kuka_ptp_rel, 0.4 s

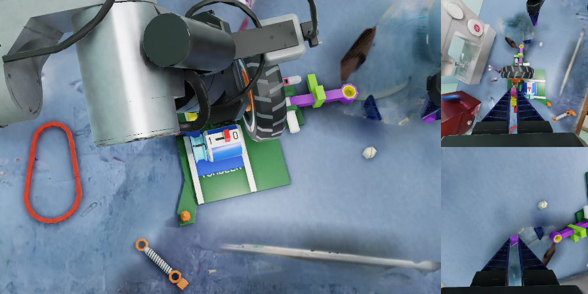R joints 95 -151 -82 -57 -124 69 101, 432 -376 47, -11 18 -98, 21 96 16, 18. L joints -100 50 -61 -105 84 73 85, 416 -42 255, 33 -41 -85, -94 -25 -25, 13. Camera 155 -2 858, 27 -3 -96, -1 -100 3

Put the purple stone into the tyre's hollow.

R: PTP_REL {A1 5.81, A2 -3.01, A3 -4.82, A4 5.11, A5 -16.79, A6 4.46, A7 12.39}
R: GRIP(0.0)
L: GRIP(0.0)
